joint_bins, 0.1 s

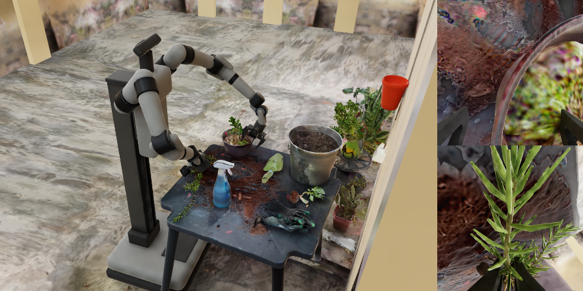R joints -47 29 -104 -99 -105 -9 -12, 214 75 43, 6 63 -78, -72 56 40, 9. L joints -44 52 -60 -71 5 -2 -78, 384 279 81, -38 -31 -87, -93 11 36, 81. Camera 807 -1468 1299, -26 78 -56, 95 32 0

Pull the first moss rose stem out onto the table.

128 128 128 128 128 128 127 90 128 128 128 128 128 128 128 227
